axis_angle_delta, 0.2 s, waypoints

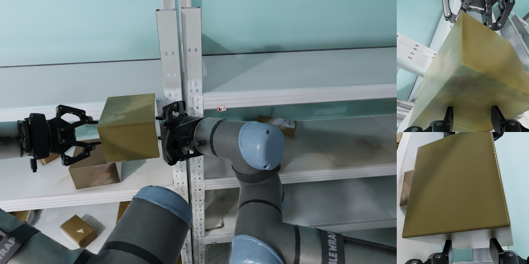R 360 114 350, 66 69 -30, 36 6 93, 48. L 341 261 348, 60 -74 -30, -54 -10 -83, 47. Camera -181 -5 696, 83 4 -55, 3 -100 -2

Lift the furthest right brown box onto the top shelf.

right position: -0.3 0.5 2.3; rotation: -0.09 0.46 0.88 1.0; gripper: 4.7
left position: -0.4 -0.1 2.4; rotation: -0.96 -0.07 -0.27 0.4; gripper: 4.6
